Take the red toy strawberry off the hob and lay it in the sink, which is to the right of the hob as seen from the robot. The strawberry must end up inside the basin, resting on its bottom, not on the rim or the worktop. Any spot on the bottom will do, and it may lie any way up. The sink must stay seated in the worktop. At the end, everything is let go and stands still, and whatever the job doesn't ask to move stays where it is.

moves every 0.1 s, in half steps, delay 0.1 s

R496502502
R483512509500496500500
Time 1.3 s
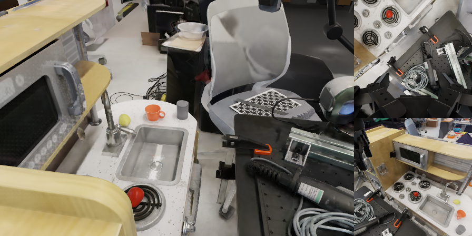C537 R533518325503600500580498560085

R466524519501494503500
R448540530500490504500
R435556536500486504500
R423572541500482504500
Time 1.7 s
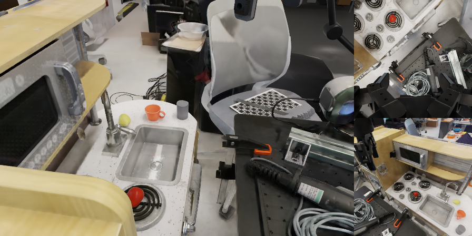C537 R525524330500600500577500564085

R414588545501480505500
R408602546501478505500
R407616545500476507500
R409626542500474507500
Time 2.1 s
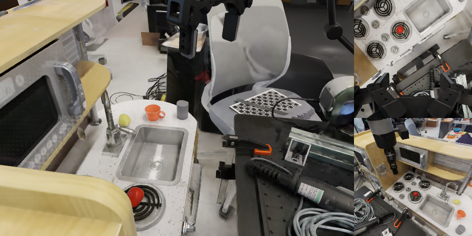C537 R505544340495600502566502575085

R414638536502472508500
R420646530503472506500
R429652523505472507500
R440654516502472508500
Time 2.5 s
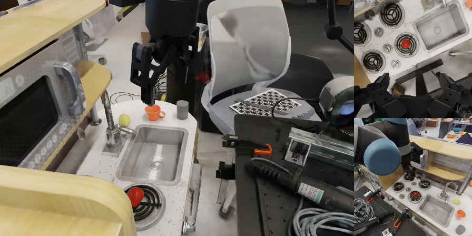C537 R492566346490599503553503585085

R451654508504470509500
R463652499503470506500
R474646494506472506500
R485638489504474505500
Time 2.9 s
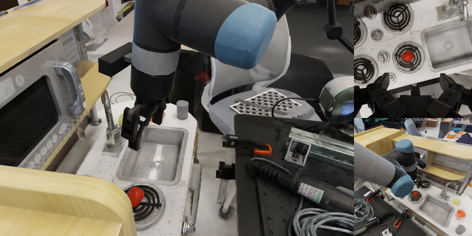C537 R483593347483599504537503593085

R493628484503476506500
R502614480503478506500
R506600478504482505500
R509584480502484504500
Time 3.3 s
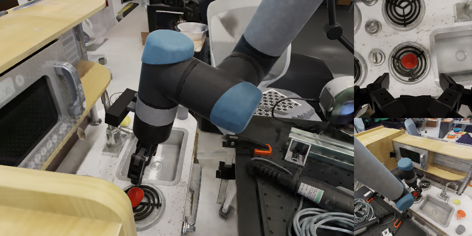C537 R482613345478597504524501597085

R511568481503486502500
R512550484502488501500
R510532487500494500500
R507516492
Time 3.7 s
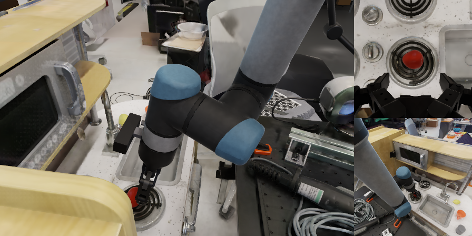C537 R483623343476597504516500599085

R506506494
R506504497
R505504499
R505504499
R504504498
R504502498
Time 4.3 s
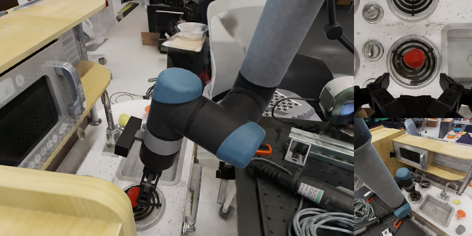C537 R483624342476597504516500599085

hold
hold
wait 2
R490506501
R481512505
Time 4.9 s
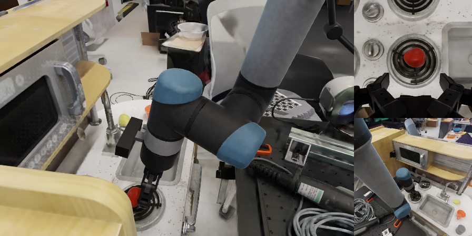C537 R482624342476597503516501599085

R474518505
R474518505
R476520505
R478520506
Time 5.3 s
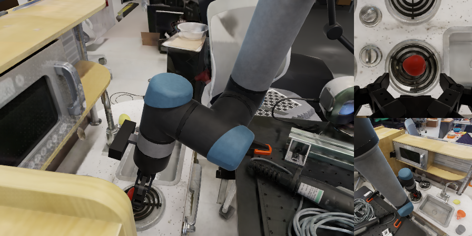C537 R478628344476597503516501599085

R484526504502500501493
R486528501502500501493
R493520500500500500494
R496512500500500500492
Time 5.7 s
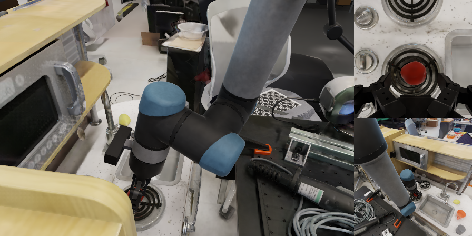C537 R476632344476597504516500599078

R496508500500500500492
R496506500500500500460
R497502501500500500460
R500500500500500500460
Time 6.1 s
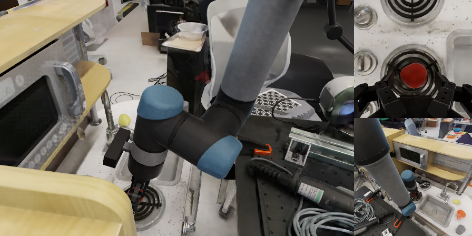C537 R476633344476597503516501599053

R497500501502500501460
R498500499500500500460
R500500500500500500460
R500500500500500500460
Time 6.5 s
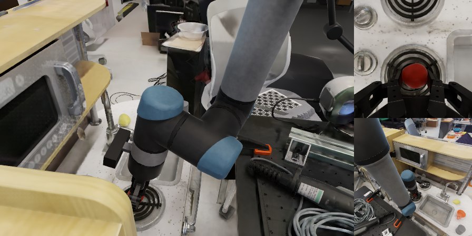C537 R476633344476597503516501599040

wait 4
R500488500
R500476500
R501468503
R499466506
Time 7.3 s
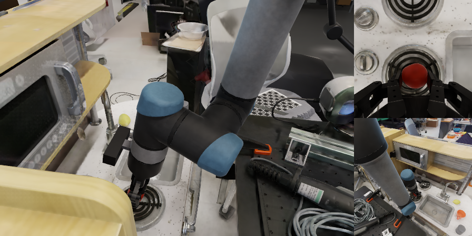C537 R476629344476597504516500599040

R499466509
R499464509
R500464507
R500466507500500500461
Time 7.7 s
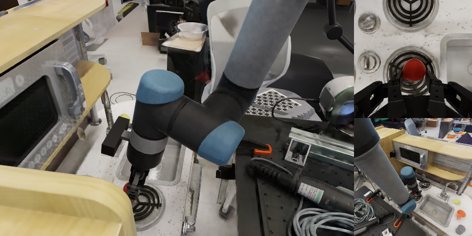C537 R476623345476597504516500599021

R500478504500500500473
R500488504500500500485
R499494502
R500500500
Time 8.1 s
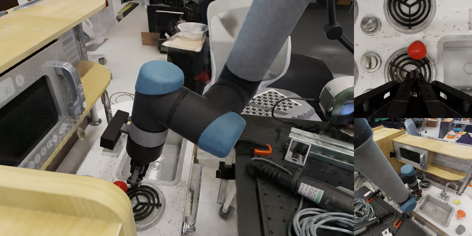C537 R476622346477597503516500599001

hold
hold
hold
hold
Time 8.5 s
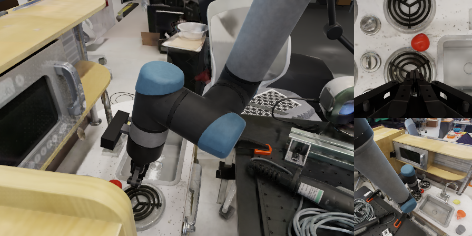C537 R476622346476597504516500599001

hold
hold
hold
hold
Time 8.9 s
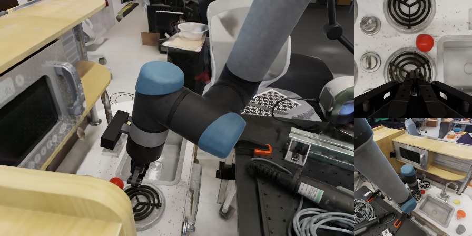C537 R476622346476597504516500599001

hold
R492504507500500500540
R484510512499498502540
R479516516501498503540
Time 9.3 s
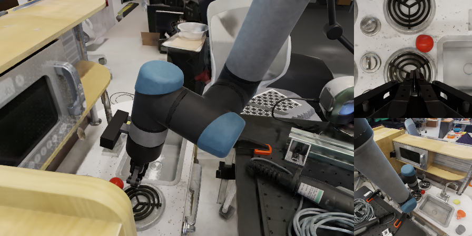C537 R474622347476597503516500599022

R482516515501498503540
R482516515501498503540
R485514514501498503540
R488514512501498503533
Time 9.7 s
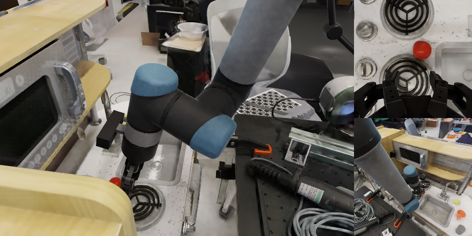C537 R471624349474597503515500599065

R489512510500500500520
R489512510500500500508
R488510512
R492510509501498503500
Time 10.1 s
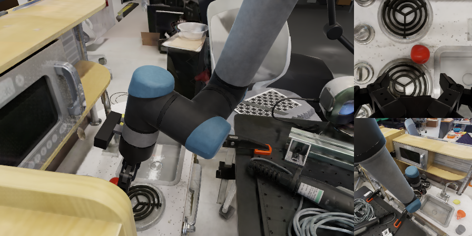C537 R469626351473596504514500599085

R492510509
R493510508
R493510508
R493510508
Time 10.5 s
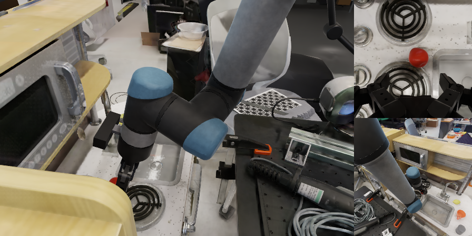C537 R468627351472596504514500599085

R494510506
R496508507
R497508505
R497508505
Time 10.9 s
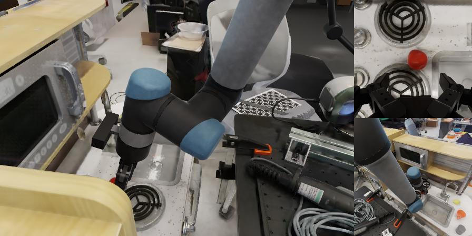C537 R467627352472596504514500599085

R497508505500498500500
R497508505
R497508505
R497508505
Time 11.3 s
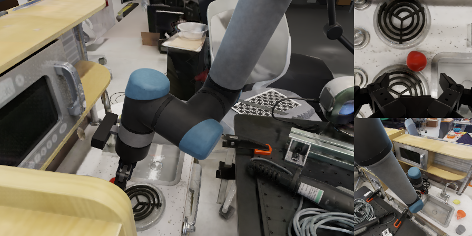C537 R466628353472596503513500599085

R497506505
R497508505499500502500
R497508505
R497508505
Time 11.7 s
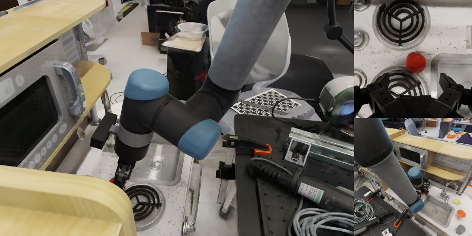C537 R466629353471596503513501599085

R497506505
R498506503
R500506504
R501506503
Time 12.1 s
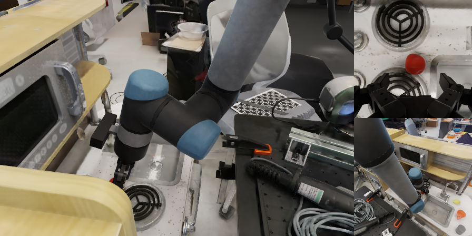C537 R465629354471596503513501599085

R501504503
hold
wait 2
R493506500
R487510502
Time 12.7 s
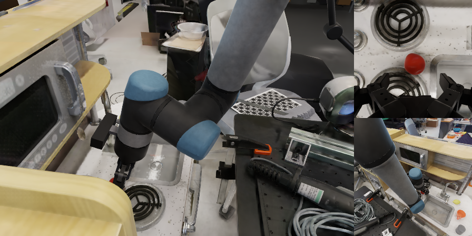C537 R465629354471596503513501599085

R487512502
R487510502
R488510500
R487510499
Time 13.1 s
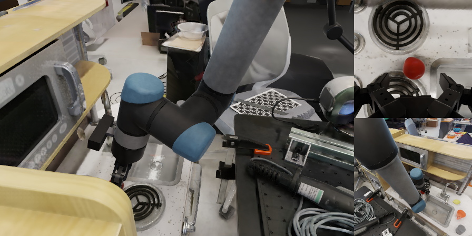C537 R462631355471596503513501599085

R492508498
R492508498
R494508499
R491508499
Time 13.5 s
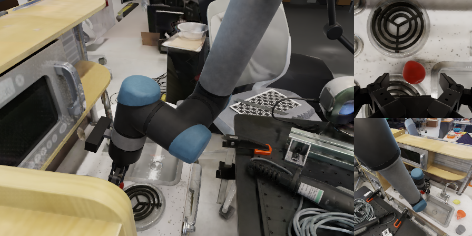C537 R461633355471596503513501599085

R494508499
R494508499
R497506498
R496504500
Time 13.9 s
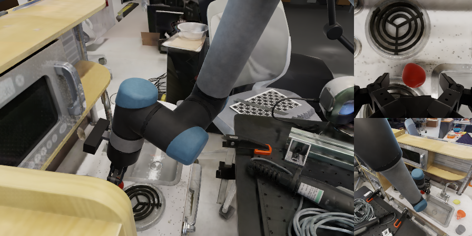C537 R460634355471596503513501599085

R497504498
R497506498
R498506496
R497506498
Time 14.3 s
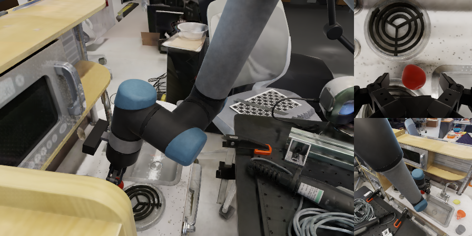C537 R460635355471596503513501599085

R497504498
R497504498
R498506499
R498506499
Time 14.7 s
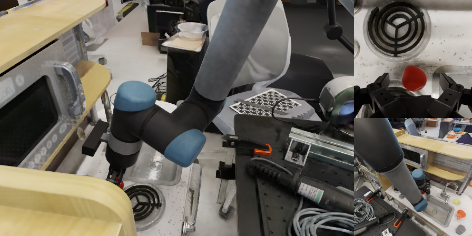C537 R459636355471596503513501599085

R498506499502500501490
R497504498502500501490
R497504498502500501491
R497504498
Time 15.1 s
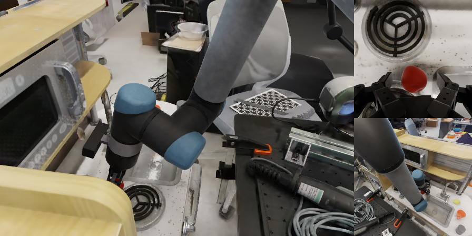C537 R459637355471596504513500599075

R498504499500500500460
R498502499500500500460
R498500499500500500460
R498500499500500500460
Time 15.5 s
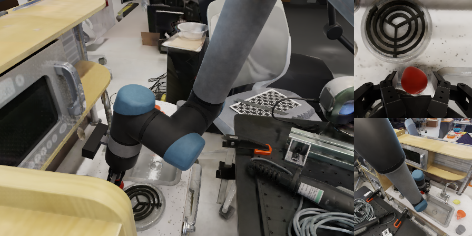C537 R459637355471596503513500599043

R501500498500500500460
R501500498500500500463
R501500498500500500463
R501500498500500500463
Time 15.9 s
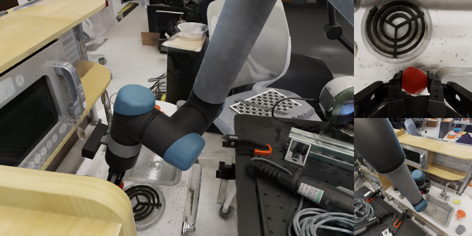C537 R459637355471596504513500599037

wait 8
R504488500
R509478501
R516472505
R521476508
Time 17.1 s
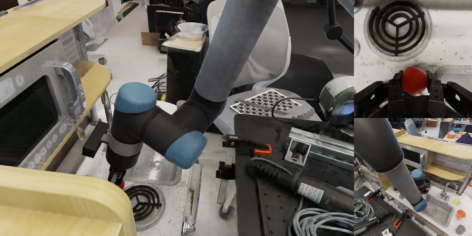C537 R461635355471596503513500599037

R523476511
R522476510
R521474512
R521474512
